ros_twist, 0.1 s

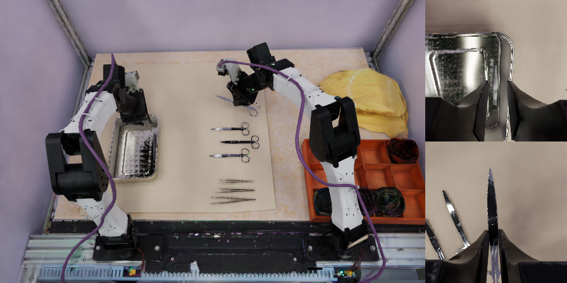R 471 -20 87, 21 63 -74, 94 -34 -2, 11. L 389 283 97, 42 -21 -88, 7 -96 26, 21. Camera -162 27 960, 48 3 -88, 1 -100 -3

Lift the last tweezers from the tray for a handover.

right_twist: {linear: {x: 0.011, y: 0.025, z: -0.082}, angular: {x: -0.15, y: -0.02, z: 0.46}}
right_gripper: {position: 0.000}
left_twist: {linear: {x: -0.002, y: -0.036, z: -0.062}, angular: {x: -0.03, y: 0.03, z: -0.03}}
left_gripper: {position: 0.020}
